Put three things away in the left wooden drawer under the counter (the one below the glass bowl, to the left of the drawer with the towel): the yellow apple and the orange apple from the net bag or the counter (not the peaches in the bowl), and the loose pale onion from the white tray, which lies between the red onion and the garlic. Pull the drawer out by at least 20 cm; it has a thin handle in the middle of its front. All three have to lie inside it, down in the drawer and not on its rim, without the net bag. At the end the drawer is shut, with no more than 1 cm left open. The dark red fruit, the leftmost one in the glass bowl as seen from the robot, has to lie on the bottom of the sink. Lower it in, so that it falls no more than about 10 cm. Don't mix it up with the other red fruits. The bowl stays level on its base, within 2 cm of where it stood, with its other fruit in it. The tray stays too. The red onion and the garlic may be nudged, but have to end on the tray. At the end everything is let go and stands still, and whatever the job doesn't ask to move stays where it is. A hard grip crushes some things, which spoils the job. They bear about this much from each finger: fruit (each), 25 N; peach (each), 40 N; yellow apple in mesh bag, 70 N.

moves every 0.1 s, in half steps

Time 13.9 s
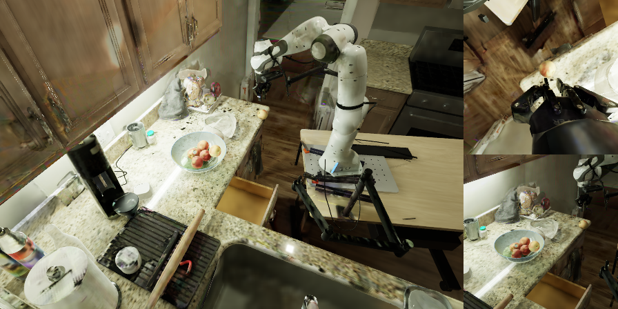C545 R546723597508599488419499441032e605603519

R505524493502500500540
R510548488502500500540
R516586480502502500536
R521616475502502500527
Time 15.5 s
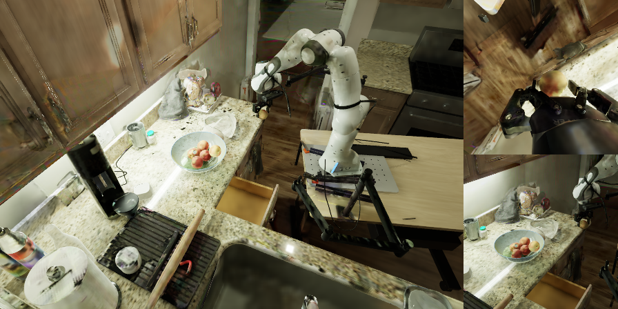C545 R550752593508599488419500442081e597610525

R505498495
R503496496
R501494496
R500494498
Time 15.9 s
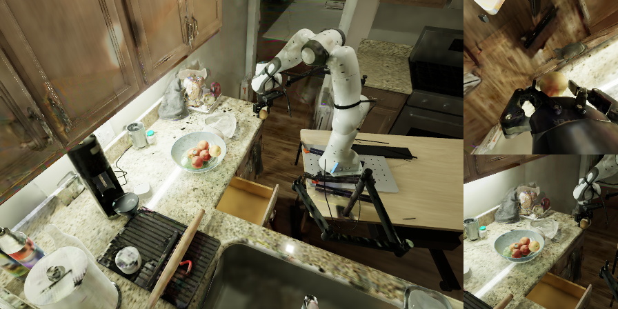C545 R550752592508599489419500442081e597610525

R500494498
hold
hold
hold
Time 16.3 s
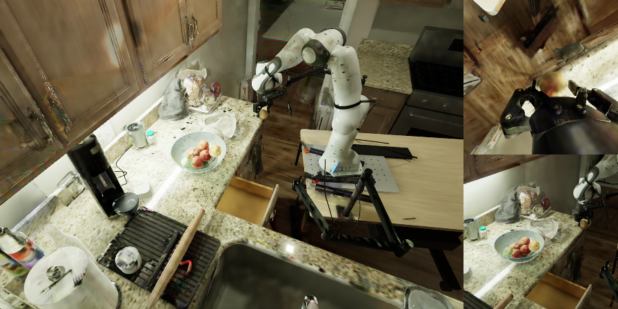C545 R550751592507599489419499442081e598609525

hold
hold
R500502500500500500460
R500502500500500500460
R494478497500500500460
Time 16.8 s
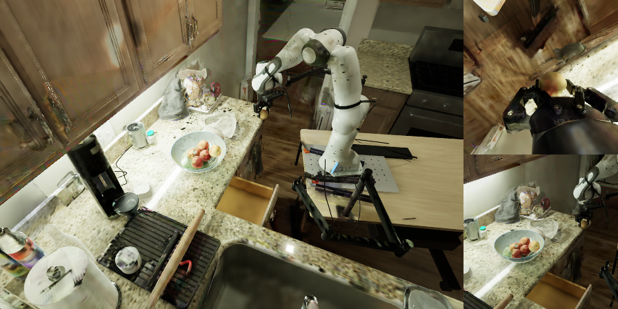C545 R550751592508599489419499442068e598609524

R489452492500500500460
R479412468500498500460
R473376445498496498460
R472382396501490496460
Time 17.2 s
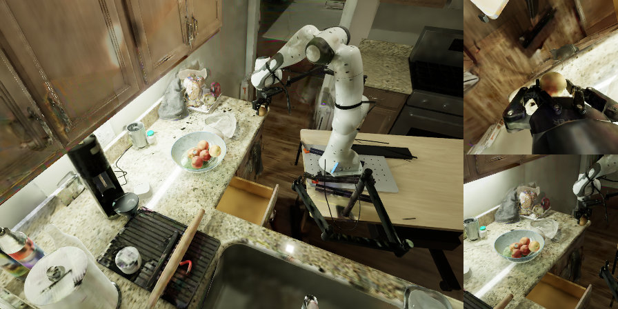C545 R546742588506599488420498440067e601605521

R477400354501484496490
R487440319503480496490
R496472304503478494490
R502490303503478494490
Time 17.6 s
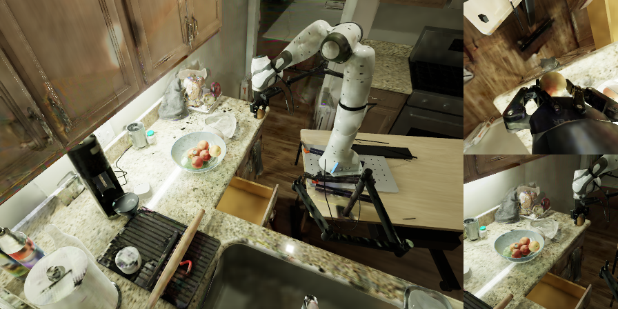C545 R541733563508599487427497431067e610598509

R501498311507476497490
R499498319506476499490
R497496323508476499490
R494494324508478501490
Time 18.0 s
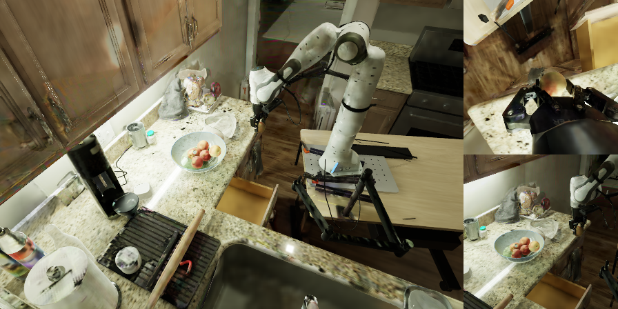C545 R540734533511599488438498422067e616594500

R490494324508478501490
R488494323506478501490
R486494323506478501490
R482496322504480503490
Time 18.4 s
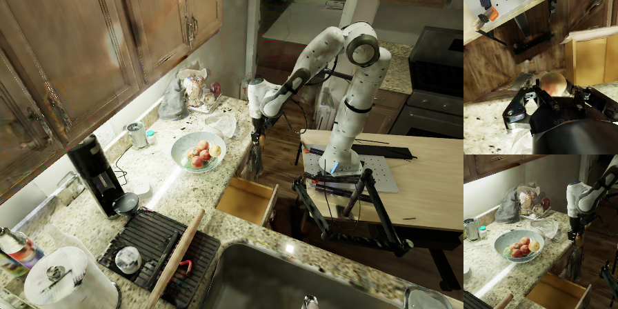C545 R539734506513599492450500414067e619593493

R481500320502480502490
R483512320502484502490
R485526321502486502490
R486550323502490502490
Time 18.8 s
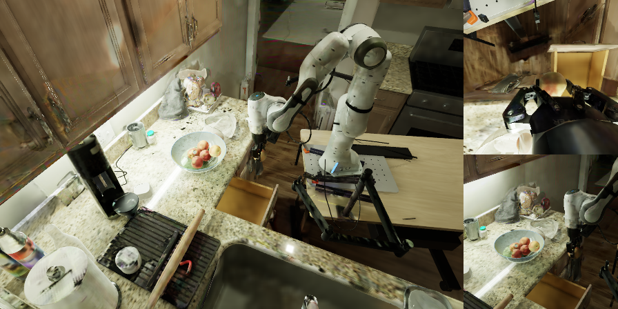C545 R538736479513599495460500408067e618593488

R488570325
R493594332
R492610338
R488634362
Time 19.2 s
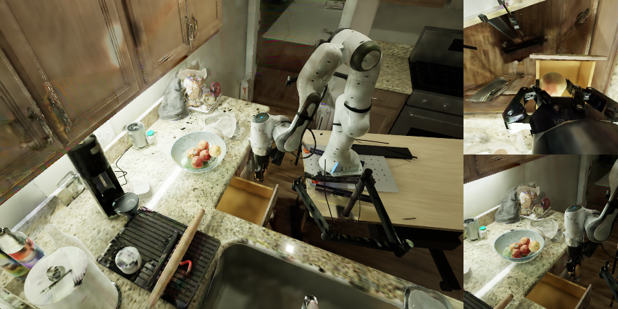C545 R540747455512599495463500407067e608597484

R483652379
R478672417
R476688449
R474686477e348630451
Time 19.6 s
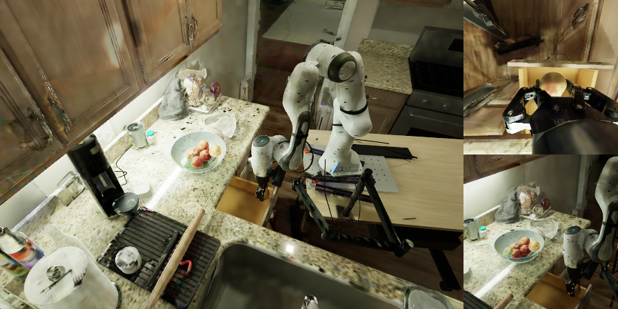C545 R541768443512599494462499407067e589608480

R473680491e367634448
R473648493
R475620492
R475578494
